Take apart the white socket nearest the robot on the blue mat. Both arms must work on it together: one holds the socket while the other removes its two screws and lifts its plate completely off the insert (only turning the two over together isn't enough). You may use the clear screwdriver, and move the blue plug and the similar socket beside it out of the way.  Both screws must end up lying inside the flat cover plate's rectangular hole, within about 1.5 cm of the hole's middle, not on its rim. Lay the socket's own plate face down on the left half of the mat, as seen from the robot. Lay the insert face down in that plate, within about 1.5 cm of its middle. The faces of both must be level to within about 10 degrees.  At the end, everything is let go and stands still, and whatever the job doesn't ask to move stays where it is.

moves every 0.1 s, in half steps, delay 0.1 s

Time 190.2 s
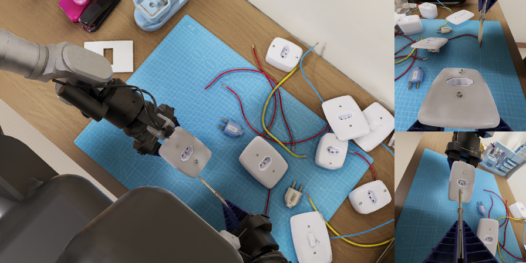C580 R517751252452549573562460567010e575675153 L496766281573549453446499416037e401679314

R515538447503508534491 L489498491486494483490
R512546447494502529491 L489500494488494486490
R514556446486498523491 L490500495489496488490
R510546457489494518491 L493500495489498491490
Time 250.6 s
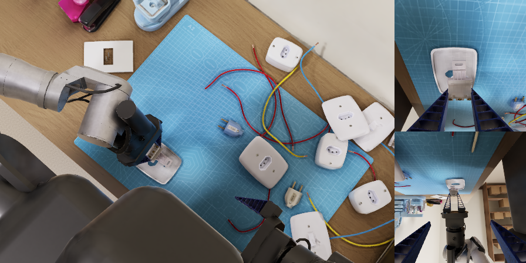C580 R515744245435559548441500419103e578670156 L477773283518598489558499582037e400689308

L497504481498506501490
L497504487
L498502494
hold
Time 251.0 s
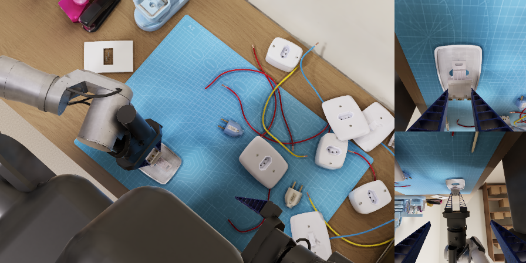C580 R515744245435559548441500419103e578670156 L477774281517598488559500580037e401690307

hold
L499508498
L497514497
L497514497
L495512497
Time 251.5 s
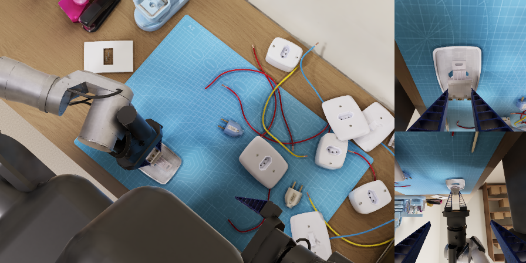C580 R515744245435559548441500419103e578670156 L477775281517598488560500580037e401691307

L497510497
L497512497
L499512496
L497512497
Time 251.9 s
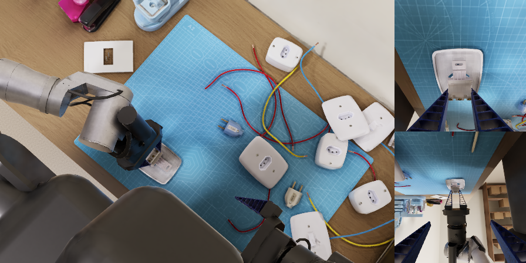C580 R515744245435559548441500419103e578670156 L476777281517598488560499580037e401691307

L497506497
L497504497
L497502497
L497502497
L499502496
L497502497
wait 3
L499502498500498500519
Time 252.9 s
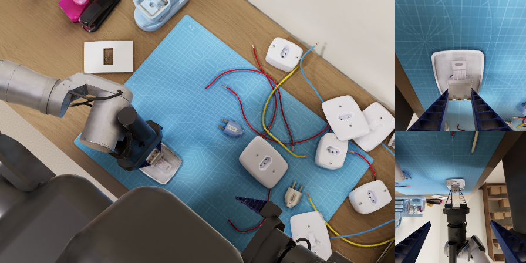C580 R515744245435559548441500419103e578670156 L476778281517598488560500580037e401692306

L501500502500498500519
L503498500500500500514
hold
L503498503
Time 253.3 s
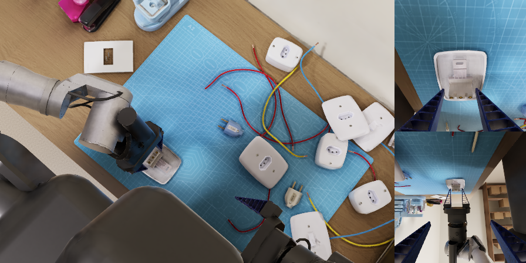C580 R515744245435559548441500419103e578670156 L476778280517598488560500580055e400691307

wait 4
L501466504
L499432508
L502420527
L499424538
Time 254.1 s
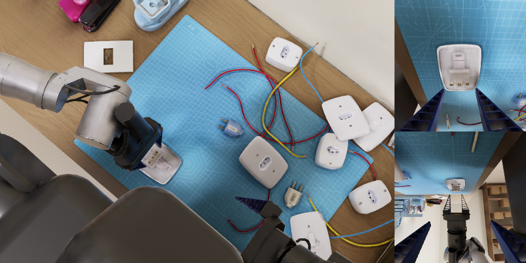C580 R515744245435559548441500419103e578670156 L476767282516598487559501580055e400687309

L499456530
L502488511e495498497
Le495508494
hold
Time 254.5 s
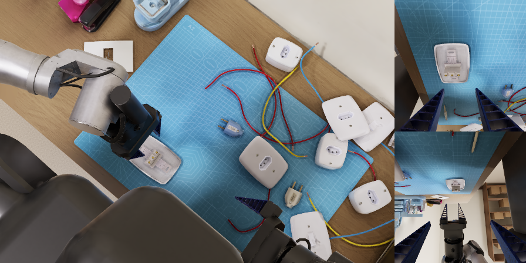C580 R515744245435559548441500419103e578670156 L476761286517598488560500580055e399682311

hold
L497502497
hold
hold
hold
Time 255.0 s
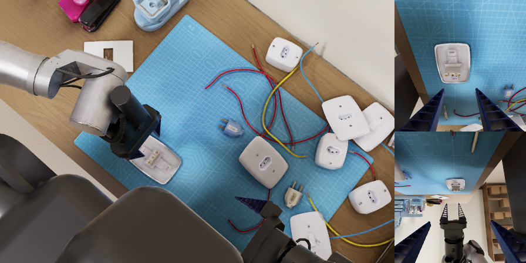C580 R515744245435559548441500419103e578670156 L476762286517598488560500580055e399682311

hold
hold
hold
hold
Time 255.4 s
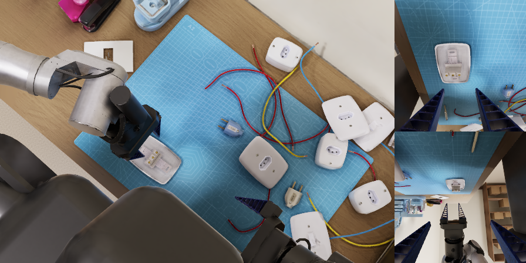C580 R515744245435559548441500419103e578670156 L476762286517598488560500580055e399682311

hold
hold
hold
hold
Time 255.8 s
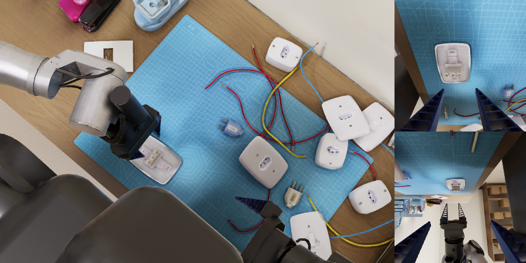C580 R515744245435559548441500419103e578670156 L476762286517598488560500580055e399682311

hold
hold
hold
hold
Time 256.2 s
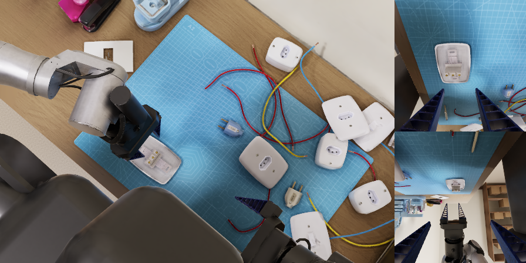C580 R515744245435559548441500419103e578670156 L476762286517598488560500580055e399682311

done
